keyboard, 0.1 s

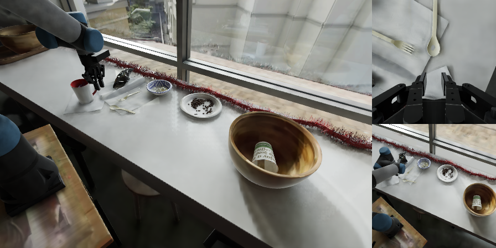R -412 459 780, 6 100 -6, -25 -5 -97, 25. Camera 589, 1 67 74, 100 -2 0

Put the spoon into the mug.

-
